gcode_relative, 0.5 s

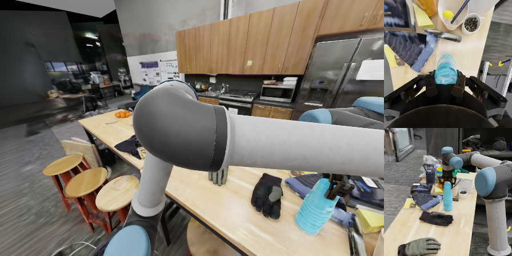R 448 -471 213, 0 0 -100, -100 0 0, 52. Camera -33 -244 607, 76 48 -44, 51 -86 -5

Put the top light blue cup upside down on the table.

G91 G1 X-0.2 Y0.0 Z15.2 A-0.2 B-0.1 C0.0 S11.7
